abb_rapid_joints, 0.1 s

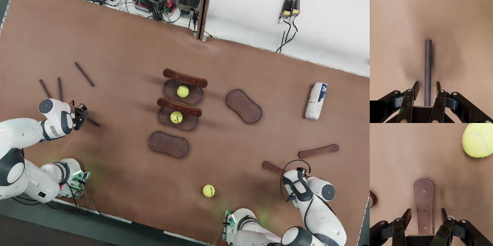R joints 3 6 -33 -160 20 165 51, 312 -725 38, 1 2 -100, -99 15 -1, 62. L joints -20 5 15 -166 -36 169 135, 316 536 17, -3 -9 -100, -97 25 0, 37. Camera 367 -64 1436, 6 1 -100, 28 -96 1
T_ROB_R: MoveAbsJ [3.1,5.7,-32.6,-160.5,20.3,165.0,51.2], vmax, fine, tool0;
T_ROB_R: g_MoveTo 62.2;
T_ROB_L: MoveAbsJ [-19.6,5.4,15.4,-165.5,-35.6,169.0,135.2], vmax, fine, tool0;
T_ROB_L: g_MoveTo 36.8;

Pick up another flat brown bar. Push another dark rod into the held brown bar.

T_ROB_R: MoveAbsJ [0.3,11.3,-27.8,-158.0,27.3,167.3,45.9], vmax, fine, tool0;
T_ROB_L: g_MoveTo 36.4;
